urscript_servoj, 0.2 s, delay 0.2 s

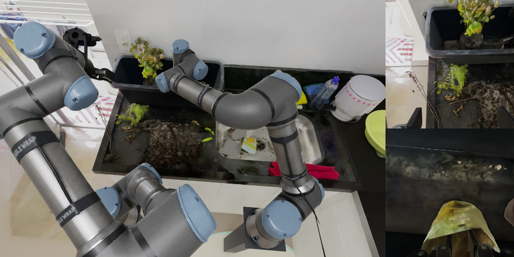R joints -47 -130 -70 -69 90 37, 642 99 93, 2 0 -100, 9 -100 0, 23. L joints -45 -52 -109 -86 70 42, 372 359 443, 50 2 -86, -2 -100 -3, 88. Camera -159 -3 993, 54 3 -84, 7 -100 1
servoj([-0.8252, -2.2757, -1.2274, -1.1968, 1.5624, 0.6451]) # right
rq_move(188) # right
servoj([-0.7867, -0.9110, -1.9079, -1.4940, 1.2227, 0.7336]) # left
rq_move(0) # left

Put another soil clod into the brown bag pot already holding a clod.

servoj([-0.8251, -2.2656, -1.2141, -1.2197, 1.5624, 0.6451]) # right
rq_move(189) # right
